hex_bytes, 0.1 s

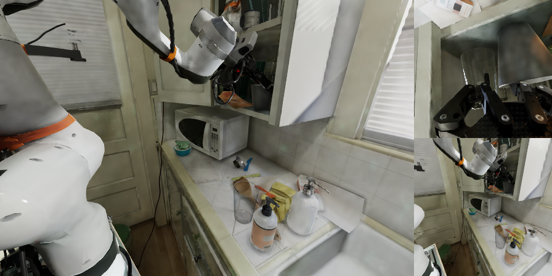R 236 56 656, 77 61 18, -11 -15 98, 40. Camera 511, 0 37 93, 100 0 0

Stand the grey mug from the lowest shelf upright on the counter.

8008008008008008008D9
